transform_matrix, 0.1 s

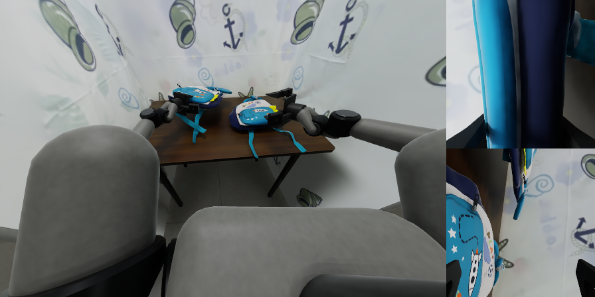R 543 -120 176, 76 62 -20, 15 13 98, 89. L 708 233 118, 86 -46 -21, -18 10 -98, 45. Base. Camera 62 62 426, 69 0 -72, 1 -100 0
right matrix: -0.637 0.154 0.755 0.543 0.771 0.132 0.623 -0.120 -0.004 0.979 -0.203 0.176; gripper: 0.089
left matrix: -0.472 -0.180 0.863 0.708 -0.881 0.102 -0.461 0.233 -0.005 -0.978 -0.207 0.118; gripper: 0.045
base: 0.000 0.000 0.000

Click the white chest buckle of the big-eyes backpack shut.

right matrix: -0.636 0.152 0.757 0.544 0.772 0.131 0.622 -0.120 -0.004 0.980 -0.201 0.176
left matrix: -0.472 -0.162 0.867 0.709 -0.882 0.093 -0.463 0.233 -0.006 -0.982 -0.186 0.127; gripper: 0.000
